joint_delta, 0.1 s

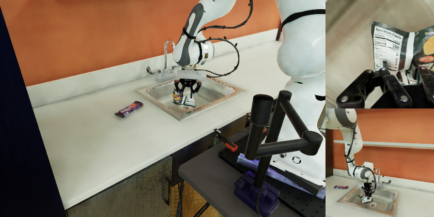R joints -5 37 -3 -123 6 161 26, 556 -77 92, 2 1 -100, 65 76 2, 37. Camera -226 673 657, 69 -52 -51, -60 -80 1

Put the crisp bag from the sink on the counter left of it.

R541368473454476400537501
